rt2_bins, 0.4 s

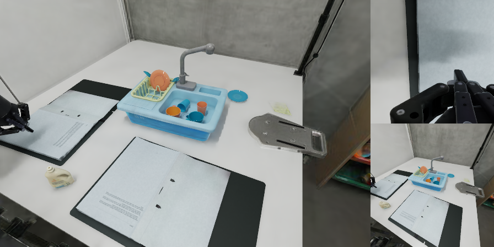R 453 336 72, 27 2 -96, 96 6 27, 0. Camera 223 -369 559, 67 29 -69, 39 -92 0

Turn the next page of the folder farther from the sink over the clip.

0 128 128 128 128 128 128 254
